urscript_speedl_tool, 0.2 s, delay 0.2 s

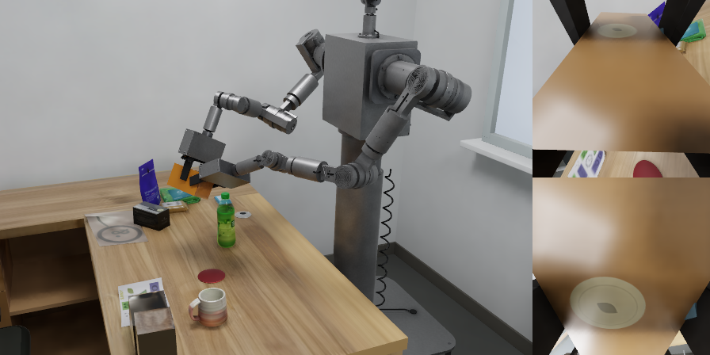R -247 630 1713, -33 88 -35, 61 48 63, 57. L -215 633 1680, -79 43 43, 61 47 64, 58. Base. Camera 908, 0 34 94, 100 0 0

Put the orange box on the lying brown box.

speedl(in_tool([0.000, 0.003, 0.004, 0.00, -0.03, 0.01]), a=5) # right
rq_move(0) # right
speedl(in_tool([-0.002, 0.002, 0.000, 0.00, 0.01, -0.01]), a=5) # left
rq_move(95) # left
set_base([0.000, 0.000, 0.00])
